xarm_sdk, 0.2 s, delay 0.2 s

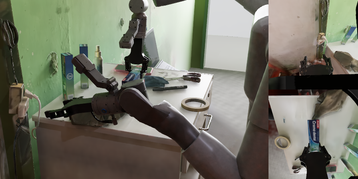R 486 -196 112, -1 17 -99, 100 3 0, 35. L 570 226 146, 94 -13 -30, -14 -99 0, 72. Camera 76 1012 572, 30 -88 -38, -94 -33 0
right.set_servo_cartesian([485.7, -195.8, 112.4, -179.9, -9.7, 91.9])
right.set_gripper_position(411)
left.set_servo_cartesian([569.9, 225.6, 146.1, 179.6, -72.4, -7.6])
left.set_gripper_position(849)

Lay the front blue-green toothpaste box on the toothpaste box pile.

right.set_servo_cartesian([488.9, -194.6, 106.2, -179.8, -10.1, 91.5])
right.set_gripper_position(286)
left.set_gripper_position(850)
